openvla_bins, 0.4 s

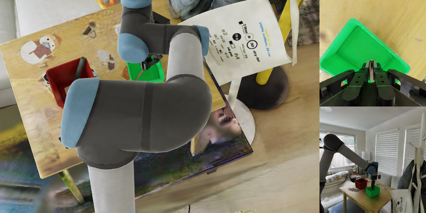R -45 -131 1314, 5 50 86, 82 48 -33, 5. Camera 1744, 0 -42 -91

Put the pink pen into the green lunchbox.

128 136 145 128 128 128 0
